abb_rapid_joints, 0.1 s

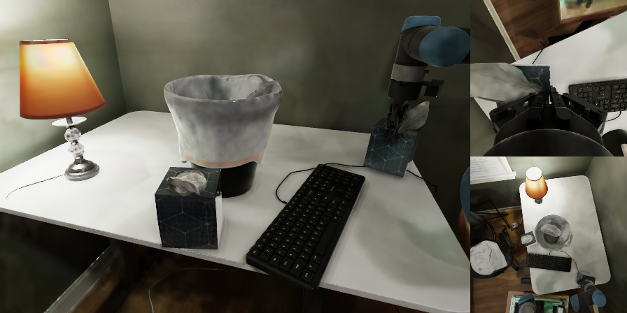R joints -248 -80 121 -132 -90 122, 302 -383 125, 0 -1 -100, 17 98 0, 6. Camera 317 502 433, 44 -78 -44, -87 -49 0
MoveAbsJ [-247.6,-79.9,121.5,-131.9,-90.0,122.3], vmax, fine, tool0;
g_MoveTo 5.9;

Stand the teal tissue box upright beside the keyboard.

MoveAbsJ [-247.7,-79.5,121.3,-131.5,-89.8,122.2], vmax, fine, tool0;
g_MoveTo 46.0;
